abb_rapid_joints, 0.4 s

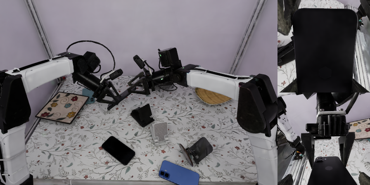R joints 37 123 106 -12 -60 -1, 351 51 255, -17 96 -24, 92 7 -39, 94. L joints -22 114 102 -64 53 43, 333 114 203, -19 -79 -58, -91 -8 40, 72. Camera -172 1 668, 76 3 -65, 3 -100 -1
T_ROB_R: MoveAbsJ [37.2,123.1,106.2,-11.5,-60.2,-0.9], vmax, fine, tool0;
T_ROB_R: g_MoveTo 93.5;
T_ROB_L: MoveAbsJ [-22.4,114.2,101.8,-64.2,53.4,43.2], vmax, fine, tool0;
T_ROB_L: g_MoveTo 71.8;

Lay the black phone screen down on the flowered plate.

T_ROB_R: MoveAbsJ [33.9,120.6,104.6,-18.7,-62.1,-6.1], vmax, fine, tool0;
T_ROB_R: g_MoveTo 94.3;
T_ROB_L: MoveAbsJ [-18.6,111.4,97.0,-66.0,53.8,46.9], vmax, fine, tool0;
T_ROB_L: g_MoveTo 30.5;
